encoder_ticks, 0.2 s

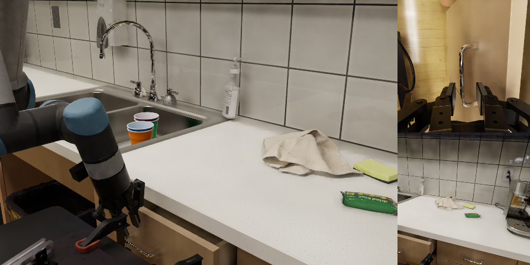R joints -269 -64 134 -160 -73 182, 218 -419 -54, 30 1 -95, 95 -1 30, 25. Camera -258 -1106 429, 68 67 -31, 70 -71 0
-1008,1324,3567,228,1220,4115,25

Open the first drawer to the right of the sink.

-1023,1271,3568,280,1276,4100,38
